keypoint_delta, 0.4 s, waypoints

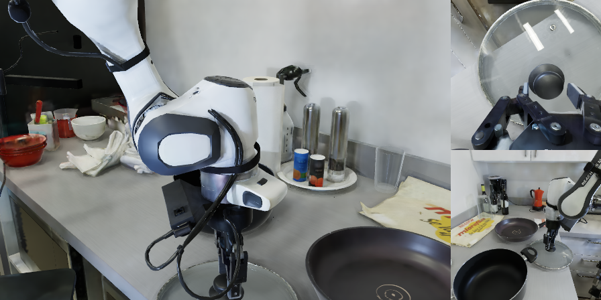R 8 451 602, 1 100 0, -22 0 97, 63. Camera 504, 0 34 94, 100 0 0

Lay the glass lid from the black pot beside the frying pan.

R499442500503499473492500522
